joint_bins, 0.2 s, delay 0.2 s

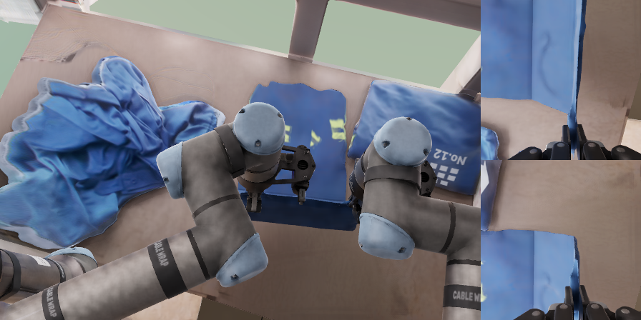R joints 92 -101 101 -90 -90 81, 404 -154 317, 0 0 -100, -98 -19 0, 9. L joints 39 -98 99 -90 -90 28, 374 48 315, 0 0 -100, -98 -19 0, 9. Camera 82 0 1247, 35 9 -93, 26 -97 0

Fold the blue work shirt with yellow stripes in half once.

130 155 97 131 128 130 0 143 151 103 130 128 143 0
